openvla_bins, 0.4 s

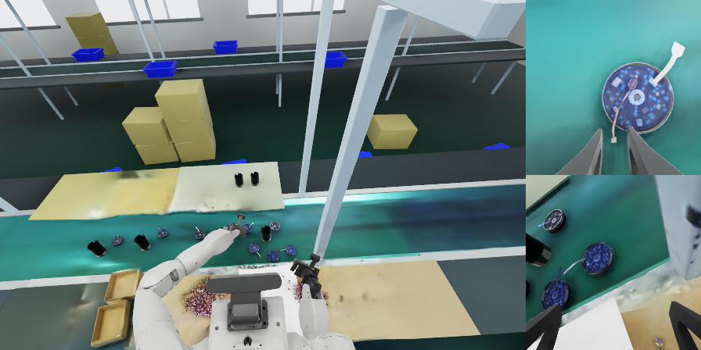R 211 472 1191, -2 -12 99, 88 46 7, 89. L -135 359 1436, 15 24 96, 97 16 -19, 21. Camera 1291, -4 -70 -71

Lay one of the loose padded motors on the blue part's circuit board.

128 128 128 128 128 128 252 130 104 99 138 132 126 62
